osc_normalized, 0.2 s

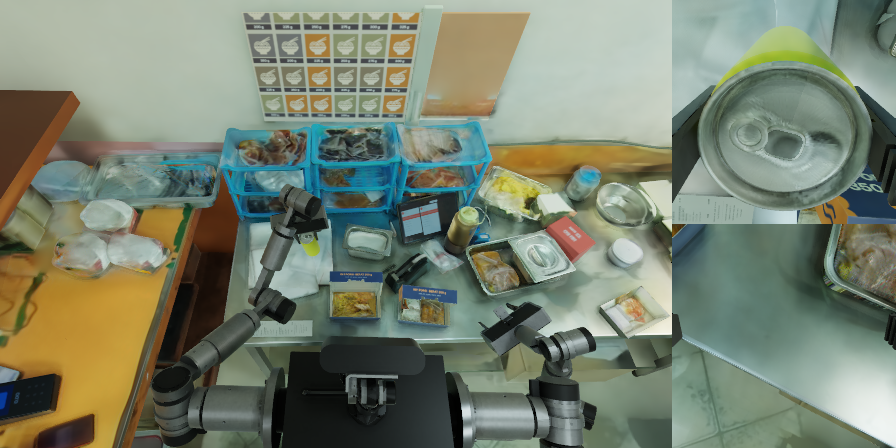R 310 -406 170, 56 -1 -83, 48 -81 33, 92. L 544 168 207, 16 -9 -98, 18 -98 12, 52. Camera -116 42 1284, 56 3 -83, 3 -100 -1

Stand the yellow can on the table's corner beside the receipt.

[0.000, 0.000, 0.000, 0.000, 0.000, 0.000, -1.00, -0.072, 0.416, -0.054, -0.001, -0.008, 0.186, 0.74]
